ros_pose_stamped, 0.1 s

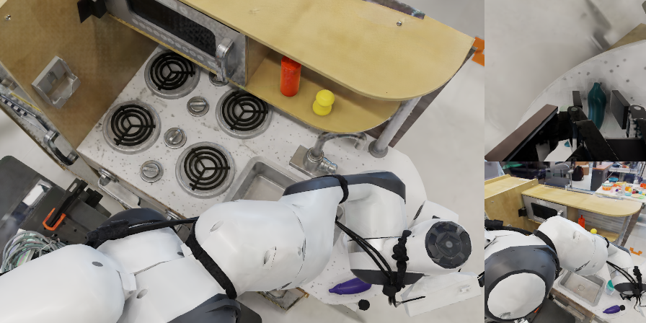R 622 -442 18, 14 -2 -99, -77 63 -12, 35. Camera 287 -270 1078, 29 19 -94, 56 -83 0
pose: {position: {x: 0.6223, y: -0.4415, z: 0.0177}, orientation: {x: -0.429, y: 0.901, z: -0.038, w: 0.058}}
gripper: {position: 0.0354}

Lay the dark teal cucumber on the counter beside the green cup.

pose: {position: {x: 0.6226, y: -0.4425, z: 0.0173}, orientation: {x: -0.429, y: 0.901, z: -0.042, w: 0.058}}
gripper: {position: 0.0349}
